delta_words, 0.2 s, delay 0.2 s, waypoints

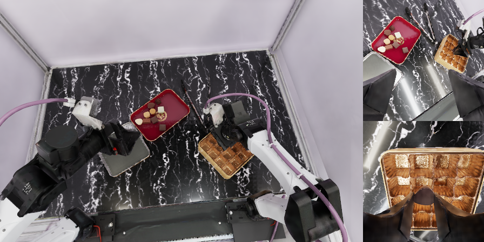R 148 818 291, -28 90 32, 75 0 66, 34. L -172 584 238, 47 40 79, 87 -37 -33, 87. Camera 915, -1 91 42, 100 1 0

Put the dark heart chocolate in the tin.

R left 2 down 27 tipnear 1 close 20 L right 0
